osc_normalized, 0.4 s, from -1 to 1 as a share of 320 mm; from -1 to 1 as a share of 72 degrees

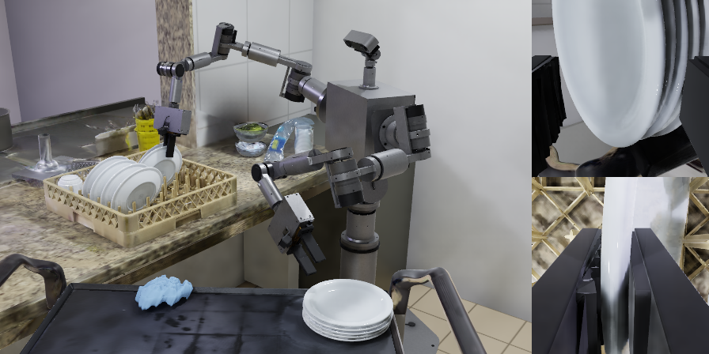R 561 -309 185, 21 17 -96, 51 -86 -4, 8. L 375 547 142, -19 82 -55, 12 -53 -84, 49. Camera 928 1741 844, -32 -88 -34, -94 34 0

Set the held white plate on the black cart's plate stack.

[-0.005, 0.013, -0.003, 0.003, 0.004, 0.002, 1.00, 0.000, 0.000, 0.000, 0.000, 0.000, 0.000, -0.38]
